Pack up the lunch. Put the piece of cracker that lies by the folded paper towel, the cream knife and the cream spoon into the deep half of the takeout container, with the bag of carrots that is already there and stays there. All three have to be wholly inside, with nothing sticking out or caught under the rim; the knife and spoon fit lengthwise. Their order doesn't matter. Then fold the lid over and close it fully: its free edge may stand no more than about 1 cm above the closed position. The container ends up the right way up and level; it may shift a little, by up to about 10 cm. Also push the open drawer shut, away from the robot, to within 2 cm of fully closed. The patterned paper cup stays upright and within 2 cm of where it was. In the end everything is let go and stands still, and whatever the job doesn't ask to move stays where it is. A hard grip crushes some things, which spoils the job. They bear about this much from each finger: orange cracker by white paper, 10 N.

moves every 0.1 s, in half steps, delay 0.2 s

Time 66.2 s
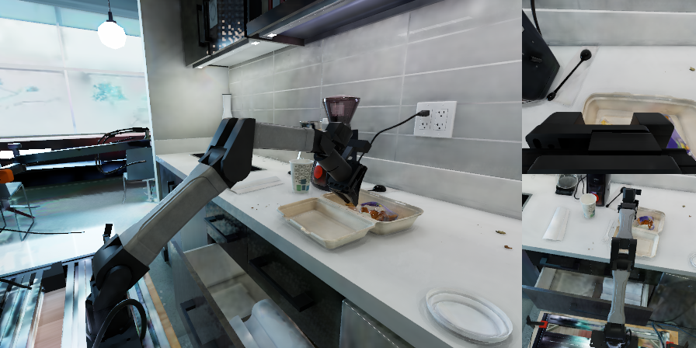C513 R572565440567565535549496413026

R509480495507496495500
R509478495507496495500
R506478493506498498500
R502474493
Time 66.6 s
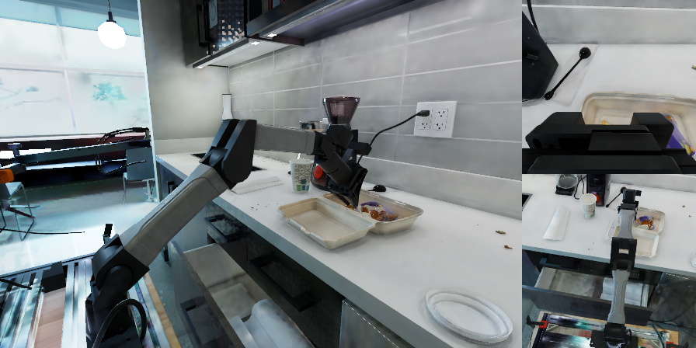C513 R572566440567565535549496413026

R502474495
R501474497
R499474498
R500476500
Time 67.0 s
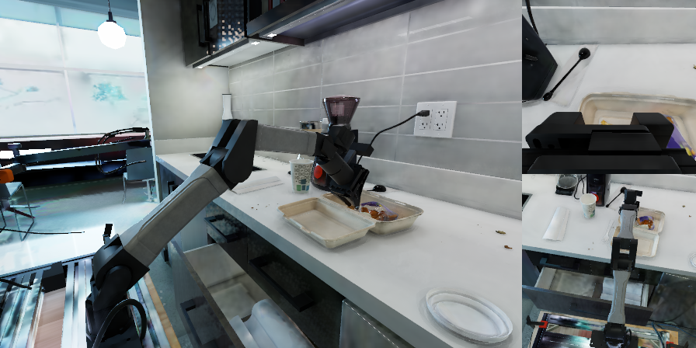C513 R573567439567565536549498413026

R500476500
R501476504
R501476504
R502478506502498495500
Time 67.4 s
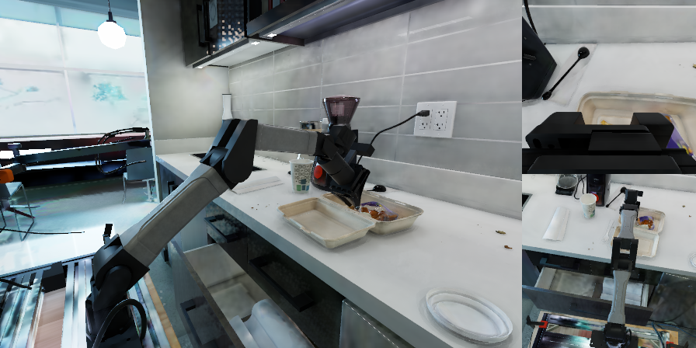C513 R573567439566566536549498413026

R502478506502498495500
R502482506
R502488506
R502494506
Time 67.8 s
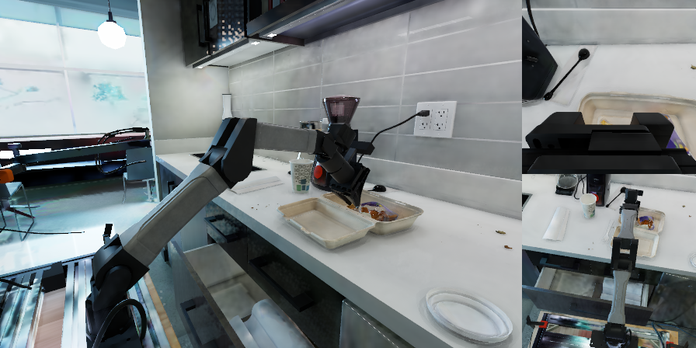C513 R573565438567565536549498413026

R501498504
R501498504
R501498504
hold
